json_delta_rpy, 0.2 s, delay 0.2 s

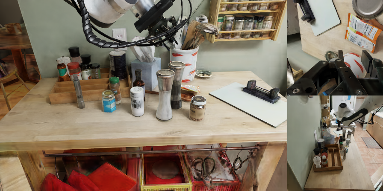R 763 -35 239, 53 -31 -79, -64 47 -61, 36. Camera 183 -575 460, 54 68 -50, 77 -63 -3

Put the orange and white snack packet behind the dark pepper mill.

{"arm": {"position": {"x": 0.4, "y": -0.1, "z": 0.1}, "rotation": {"roll": 0.0, "pitch": 0.2, "yaw": 0.0}}}
